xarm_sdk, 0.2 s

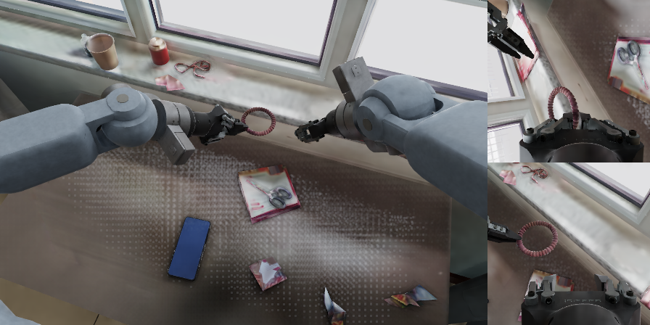R 583 0 284, 38 37 -85, 71 -71 1, 58. L 564 143 250, 57 -51 -64, -48 43 -77, 10. Camera 123 1 916, 46 15 -87, 31 -95 0
right.set_servo_cartesian([583.1, -0.4, 284.1, 179.5, -32.1, 45.2])
right.set_gripper_position(476)
left.set_servo_cartesian([564.3, 143.2, 249.8, -130.0, 0.2, -132.1])
left.set_gripper_position(83)

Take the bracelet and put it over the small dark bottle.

right.set_servo_cartesian([548.9, -53.0, 270.5, 180.2, -31.7, 45.2])
right.set_gripper_position(491)
left.set_servo_cartesian([561.5, 197.5, 260.6, -129.9, 0.1, -127.6])
left.set_gripper_position(0)
